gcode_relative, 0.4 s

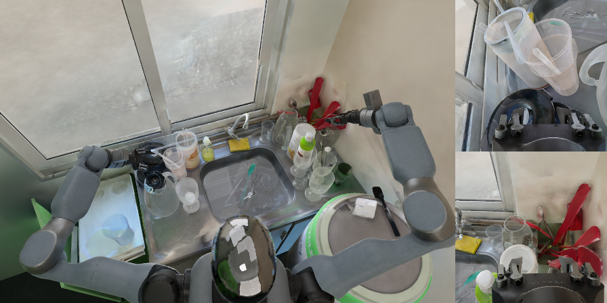R 640 -420 328, 63 28 -73, 41 -91 0, 59. L 565 358 125, 44 -54 -72, -89 -15 -44, 53. Camera -112 41 1168, 57 -2 -82, -1 -100 1

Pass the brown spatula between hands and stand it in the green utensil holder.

T1 G91 G1 X0.0 Y0.0 Z0.0 A0.0 B0.0 C0.0 S59.4
T2 G91 G1 X-6.7 Y6.1 Z9.1 A0.1 B0.2 C-0.1 S53.3
